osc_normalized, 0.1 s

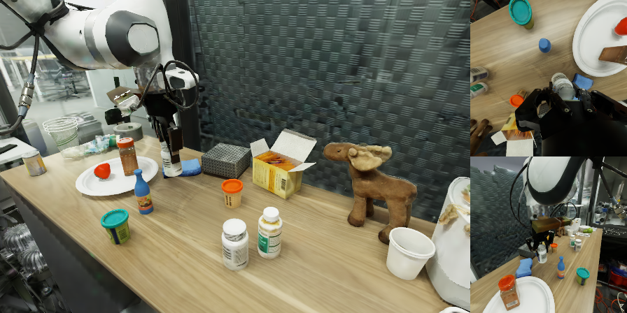R 609 170 101, 1 -1 -100, 22 97 -1, 47. Camera 317 -328 373, 65 62 -45, 68 -73 -2

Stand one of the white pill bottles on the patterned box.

[0.127, -0.018, 0.050, 0.000, 0.000, 0.000, 0.84]
